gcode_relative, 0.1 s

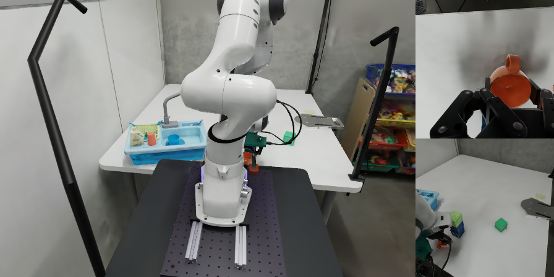R 360 -86 37, 11 -1 -99, 8 100 0, 58. Camera -662 -32 725, 86 11 -50, 13 -99 0

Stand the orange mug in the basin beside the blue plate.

G91 G1 X4.3 Y15.3 Z16.2 A-0.1 B0.1 C-2.8 S17.3
